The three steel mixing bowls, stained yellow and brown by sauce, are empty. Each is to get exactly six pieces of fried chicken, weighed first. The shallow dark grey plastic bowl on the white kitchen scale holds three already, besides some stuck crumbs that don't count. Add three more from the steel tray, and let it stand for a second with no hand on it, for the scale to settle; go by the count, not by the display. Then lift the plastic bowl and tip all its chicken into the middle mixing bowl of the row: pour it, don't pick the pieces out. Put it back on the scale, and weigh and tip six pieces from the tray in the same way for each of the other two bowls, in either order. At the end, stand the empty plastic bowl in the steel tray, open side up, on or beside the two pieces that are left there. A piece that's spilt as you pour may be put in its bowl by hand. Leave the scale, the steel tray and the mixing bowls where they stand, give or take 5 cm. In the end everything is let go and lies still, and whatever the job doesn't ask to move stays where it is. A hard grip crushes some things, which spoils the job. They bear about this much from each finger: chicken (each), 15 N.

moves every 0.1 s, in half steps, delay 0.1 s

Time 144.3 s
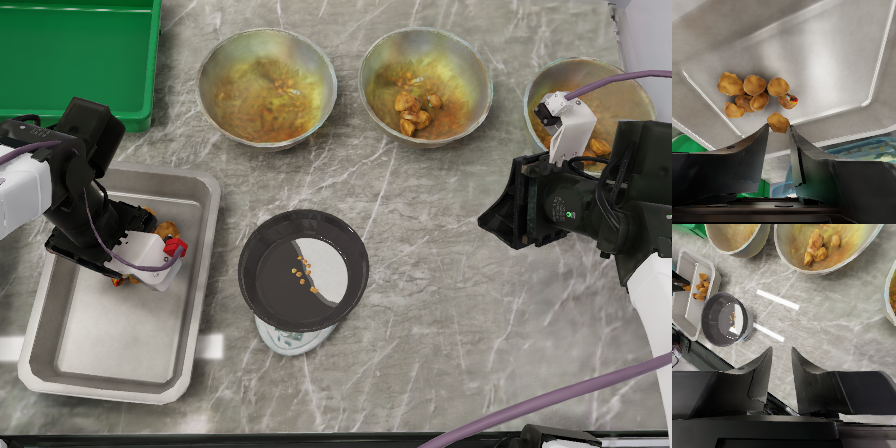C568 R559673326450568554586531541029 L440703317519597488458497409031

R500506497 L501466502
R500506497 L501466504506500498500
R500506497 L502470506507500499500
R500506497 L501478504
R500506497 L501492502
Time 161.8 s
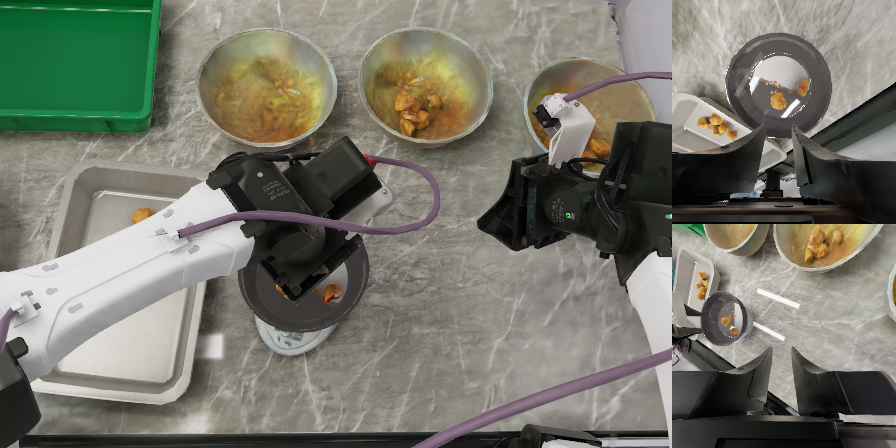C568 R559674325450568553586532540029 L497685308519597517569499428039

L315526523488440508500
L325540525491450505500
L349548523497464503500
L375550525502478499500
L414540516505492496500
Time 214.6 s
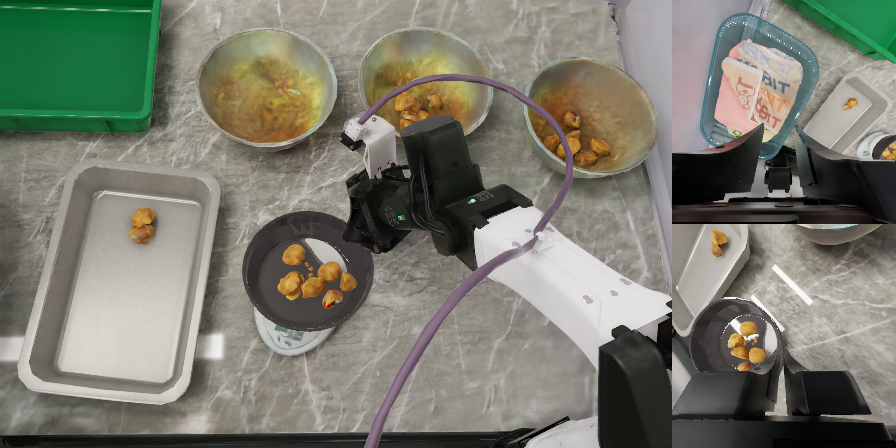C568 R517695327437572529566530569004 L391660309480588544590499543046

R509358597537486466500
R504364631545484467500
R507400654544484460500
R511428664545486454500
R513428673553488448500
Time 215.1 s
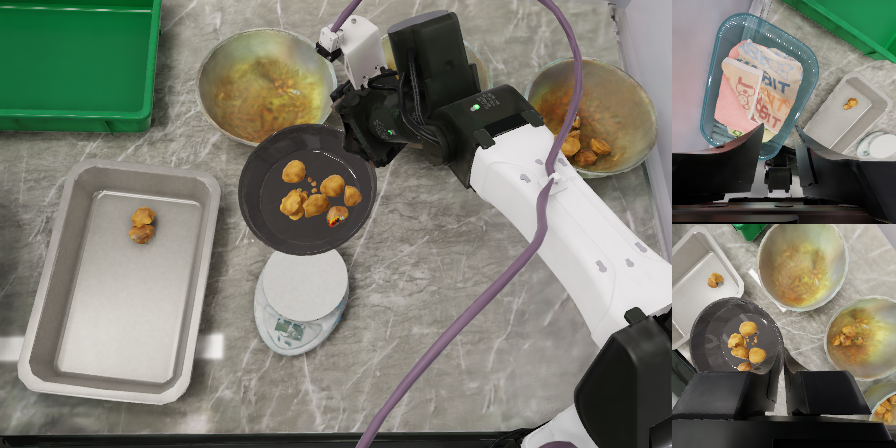C568 R514670353447572544562498578004 L391660309480588544590499543046

R512414678564490446500
R505392679580492445500
R500378676588492446500
R488378647592492448500
R476374626598492451500
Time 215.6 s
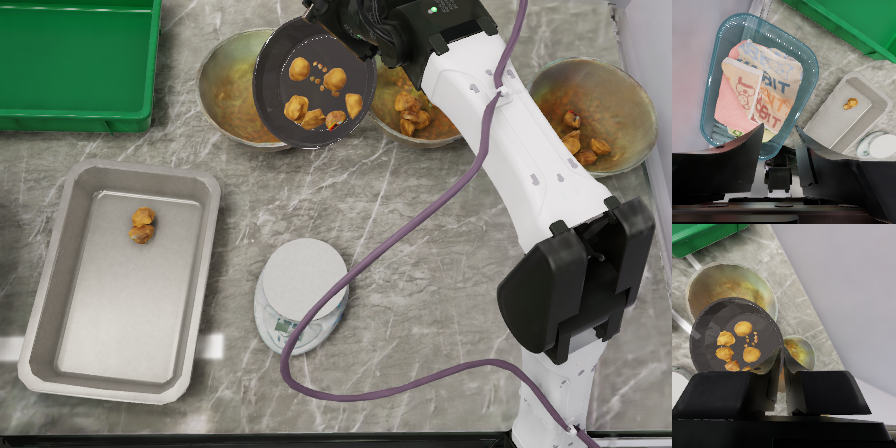C568 R512659383462564566552456573004 L391660309480588544590499543046

R468374580597490460500
R461364549598486470500
R457386518591482475500
R457384492586480477500
R459360477589478485500
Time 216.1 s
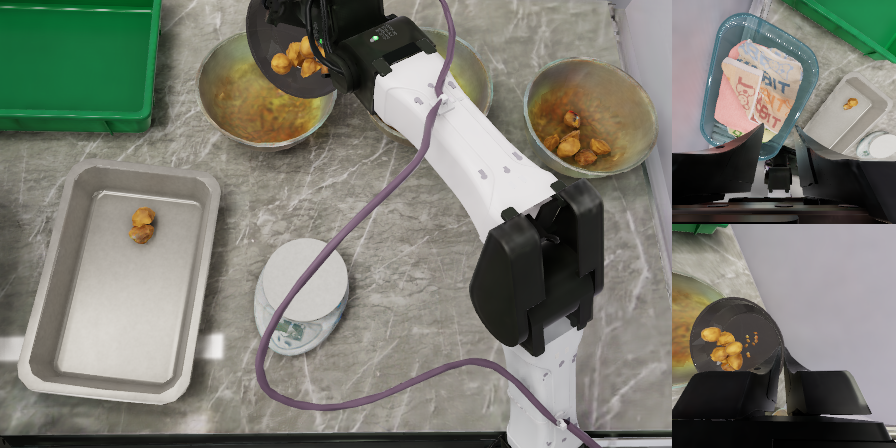C568 R503658394464543583527420554004 L391660309480588544590499543046

R460338468593478489500
R467342458594478493500
R470358452591478496500
R472380445587478497500
R472394440584478497500
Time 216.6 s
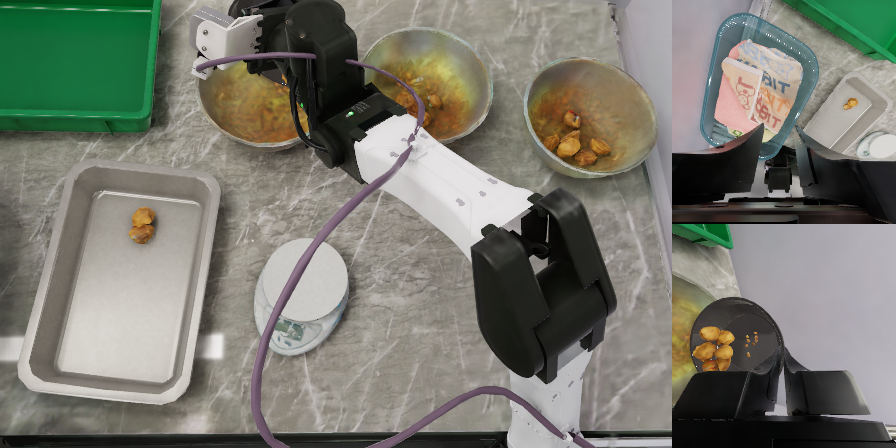C568 R494657388453519586508404525004 L391660309480588544590499543046

R477400430584476500500
R479404423585474501500
R488406418584474503500
R494410416584474503500
R497430416580478498500
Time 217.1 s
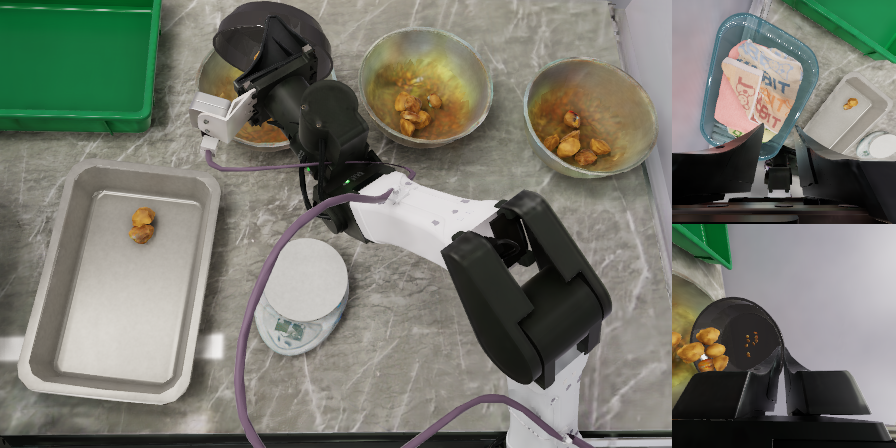C568 R489657375438493578499401490004 L391660309480588544590499543046

R499456419574482492500
R497500437551488486500
R494532456531494481500
R496518474521498488500
R498494486516500494500
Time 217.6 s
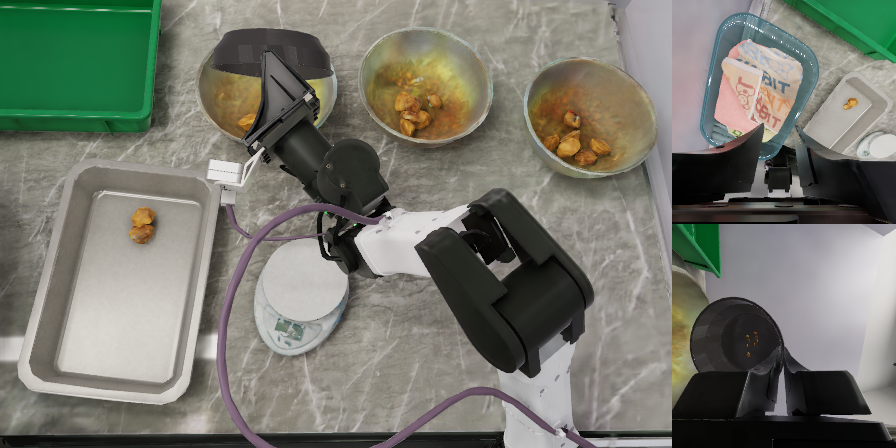C568 R488661366430481569493405468004 L391660309480588544590499543046

R502478490514500498500
R505474493513502502500
R503476495510502502500
R503478495510502502500
R503482495507502502500
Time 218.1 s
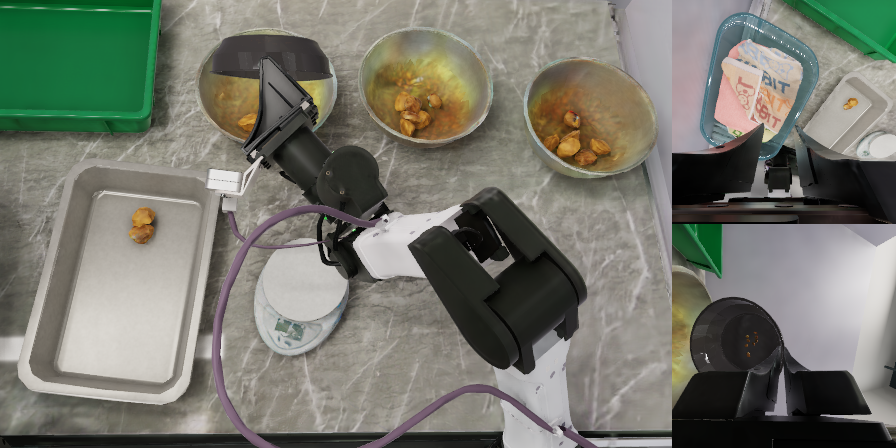C568 R488661365430480568492407464004 L391660309480588543590499543046

R502486496
R502490499
R502492499
R503494500
R503494500
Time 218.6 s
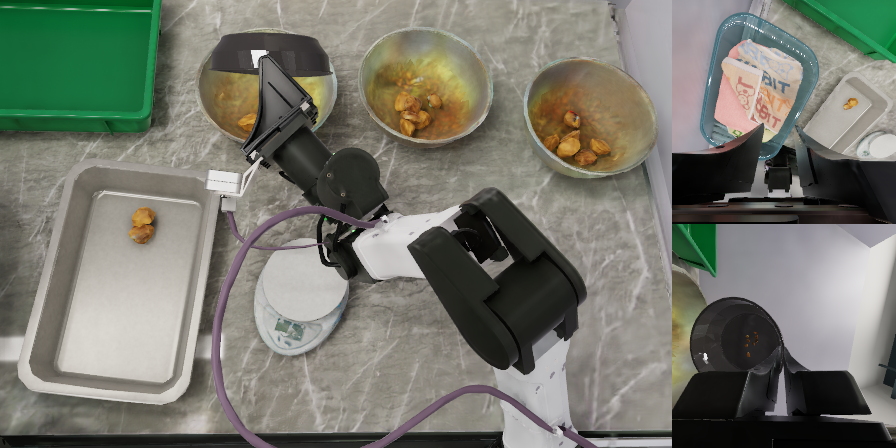C568 R488660364430478568492408462004 L391660309480588543590499543046

R503494500
R503494500
R501494502
R501494502
R501494502
R501494502
R500494500
R496494508476502502500
R493494516451506505500
R487488509416510509500
R480482498388516514500
R466486479371520515500
R461504460361524513500
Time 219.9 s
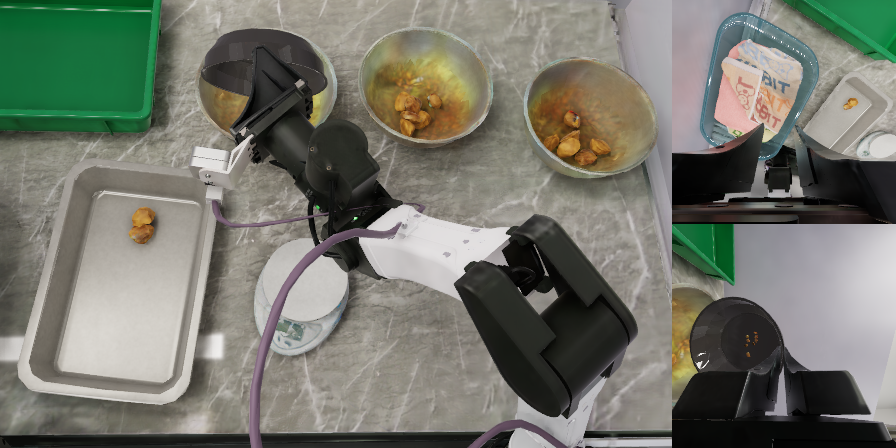C568 R485654364432497573496400493004 L391660309480588543590499543046

R451550436353524507500
R444590416345524503500
R436604394341522507500
R427606381340522510500
R421632373343520513500
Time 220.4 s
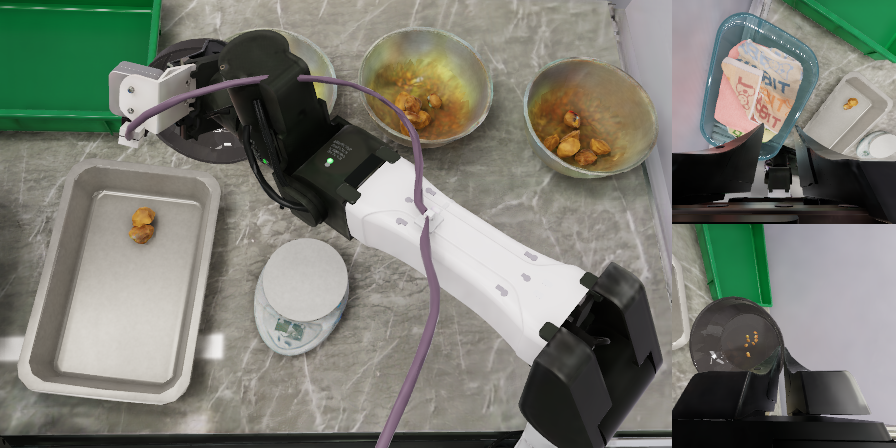C568 R472643355434535566511417555004 L391660309480588543590499543046

R421658367344518511500
R426680366354514511500
R424674368367512513500
R428662375385510516500
R427644386401508519500
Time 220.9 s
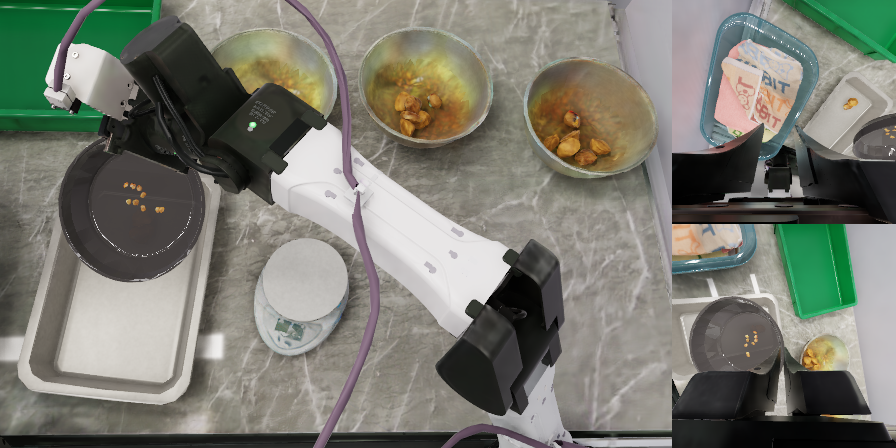C568 R457663336431565532524479595004 L391660309480588543590499543046

R441638411426504515500
R451638436447502511500
R467638465465500506500
R478634480479500503500
R484620490486500502500
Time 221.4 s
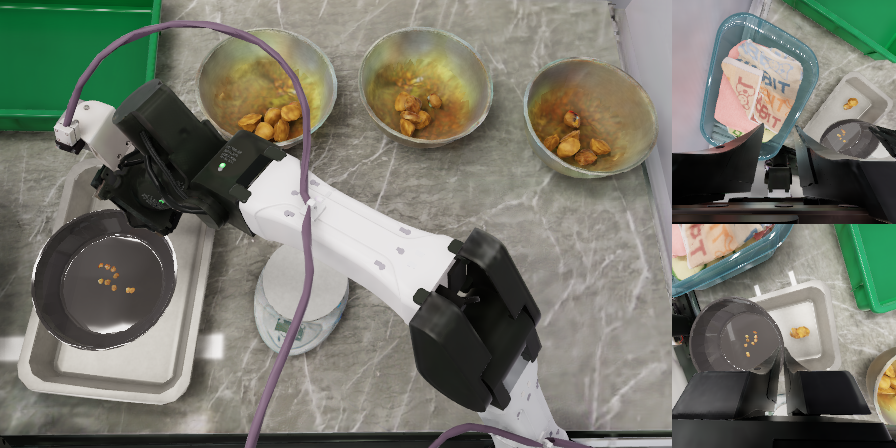C568 R450686323428568511528515595004 L391660309480588543590499543046

R488612489489498499500
R492594488489498499500
R496582485489498496500
R497566484488498495500
R496552485489498496500
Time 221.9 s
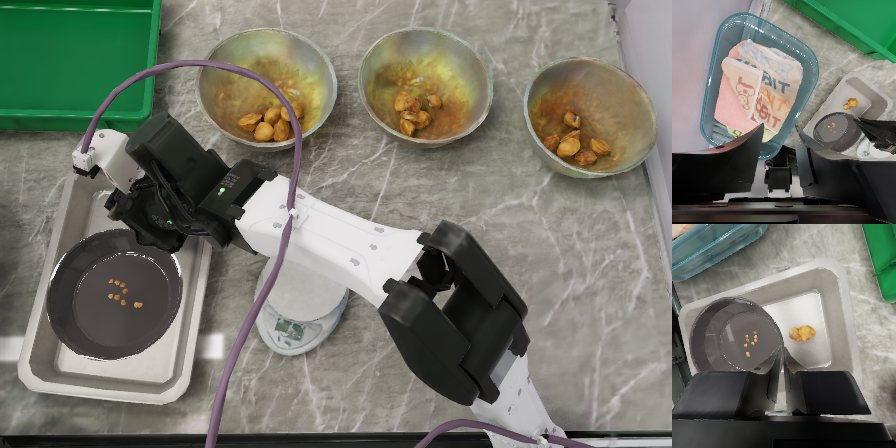C568 R451697323428569510529516595004 L391660309480588543590499543046

R497546487489498496500
R498544486489498496500
R500546484488498495500
R501548483488498495500
R501544483488498495500
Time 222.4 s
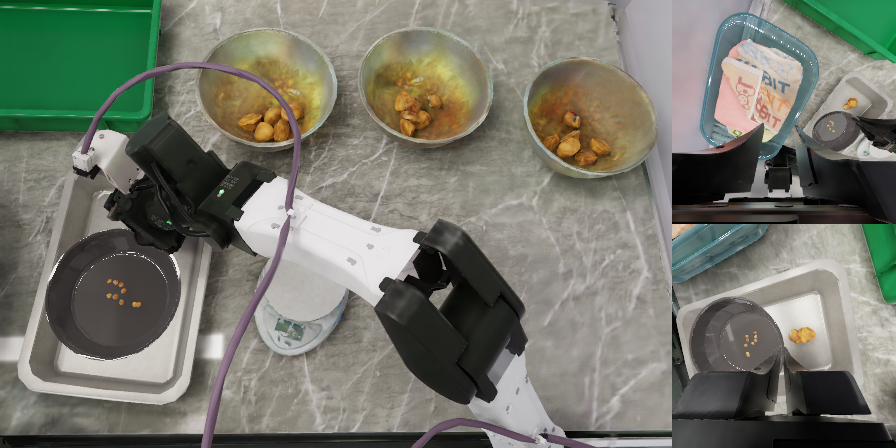C568 R450699323428569510528517594004 L391660309480588543590499543046

R501532486490498495500
R501512492
hold
hold
hold
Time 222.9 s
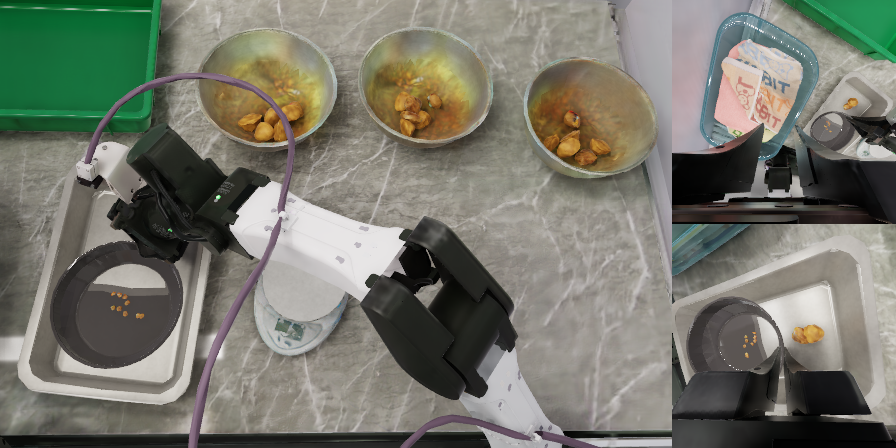C568 R450703321429570506528520594004 L391660309480588543590499543046

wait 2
R504500499499500498526
R506502498499498496526
R512484498496498493522
R516462500496498493500
R516408513
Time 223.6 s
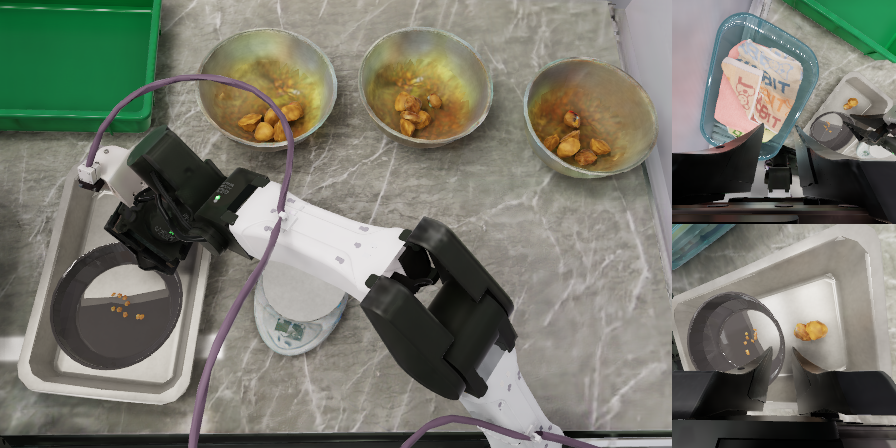C568 R452704319432573503529522593029 L391660309480588543590499543046

R516360525
R547338518506498508500
R581334502509498511500
R613362485509500508500
R617376477509500508500
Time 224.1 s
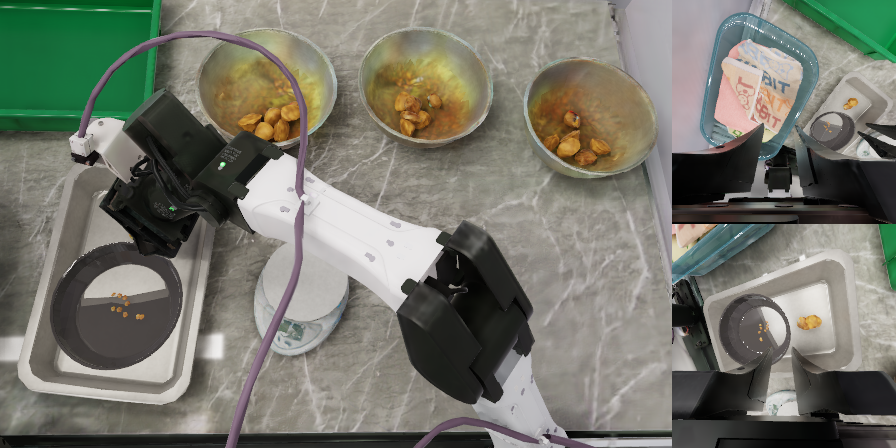C568 R459685319432573502528524593029 L391660309480588543590499543046

R590406479511500509500
R566438486508498506500
R540466495505498503500
R525478502505498503500
R518480506507500502500
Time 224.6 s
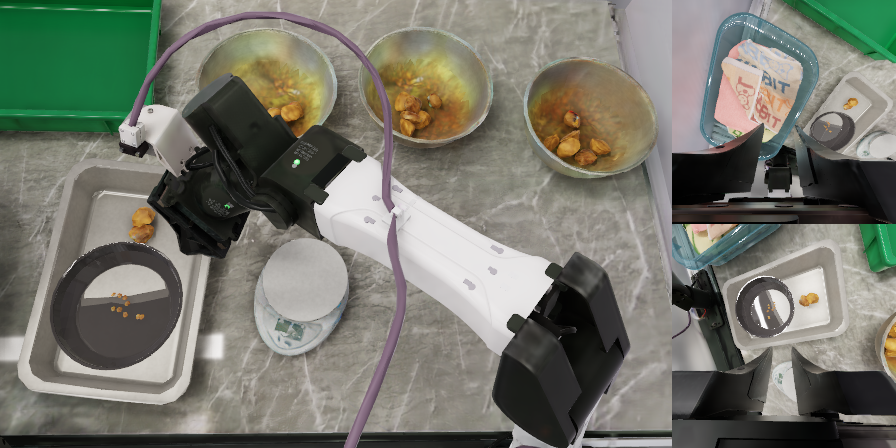C568 R469675315430572503528523593029 L391660309480588543590499543046

R516478507508500504500
R515474508508500504500
R515474508508500504500
R512474508507500505500
R508476506507500505500
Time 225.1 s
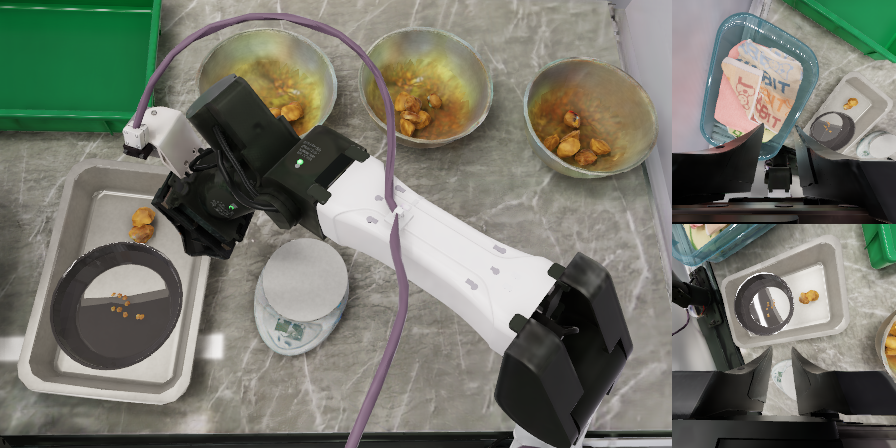C568 R471674315430571504527522594029 L391660309480588543590499543046

R505486503
hold
R497506500
R496508501
R497504503
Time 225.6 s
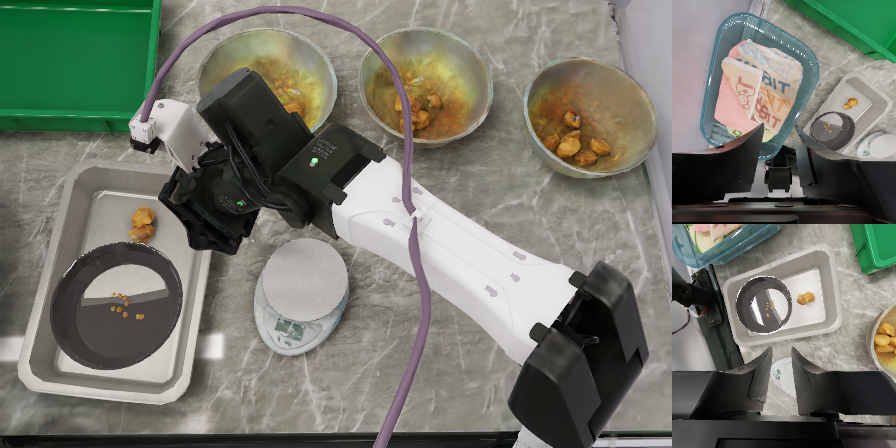C568 R472671316429570505527520594029 L391660309480588543590499543046

R497504503
R496504501
R496504501
R497504503
R497504503
R496504501
R497504503
R497504503
R498504501
R498504501
R498504501
R498504501
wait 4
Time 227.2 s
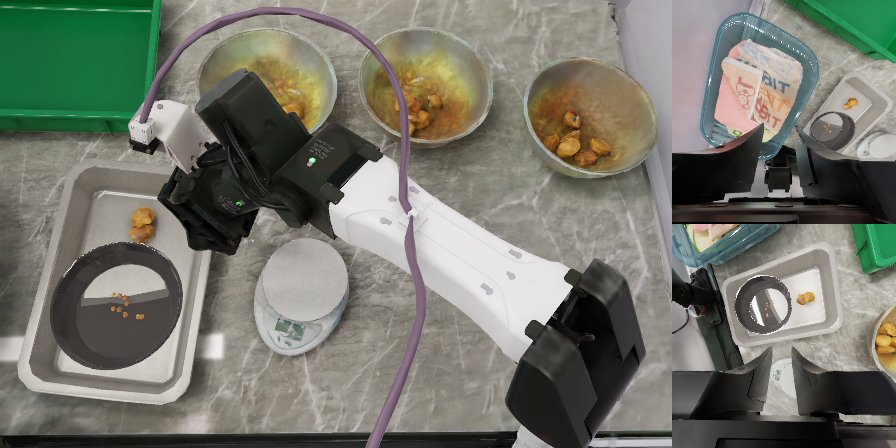C568 R472672316429571505527520594029 L391660309480588543590499543046

done
